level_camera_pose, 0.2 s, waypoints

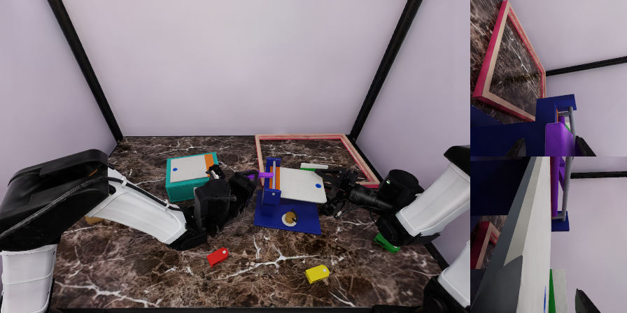R 239 437 411, -81 1 58, 0 -100 3, 44. L 47 432 406, 56 10 82, 22 -97 -3, 41. Camera 581, -1 65 76, 100 1 0
R560609353419501558500400503044 L512608352556510582522403497041

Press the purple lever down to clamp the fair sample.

R568609348420502560501400504045 L512606352555512582527404495042
